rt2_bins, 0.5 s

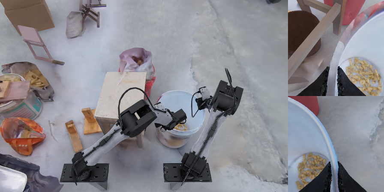R 461 -385 336, 67 31 -68, 37 -93 -5, 9. L 352 -118 333, 66 28 -69, 43 -90 5, 12. Camera -165 -41 1296, 57 0 -82, 0 -100 -1

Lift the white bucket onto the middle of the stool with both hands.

0 111 130 171 128 127 121 255 120 133 173 128 129 120 255
